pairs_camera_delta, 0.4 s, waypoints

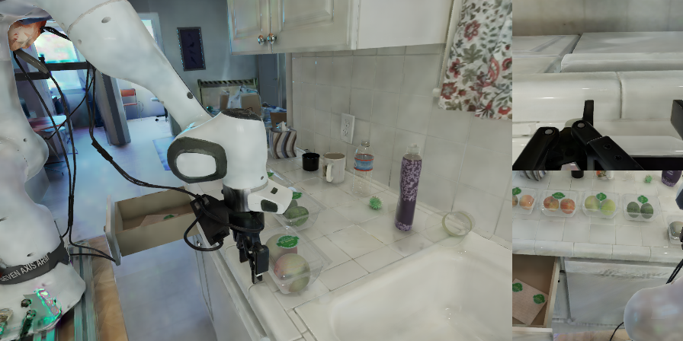R -12 217 635, 5 92 39, -41 -33 85, 67. Camera 489, -6 -92 -38

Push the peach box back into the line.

position x=+74 y=-15 z=+27 rotation rx=-0.3 ry=-0.4 rz=-0.5 grip=+1
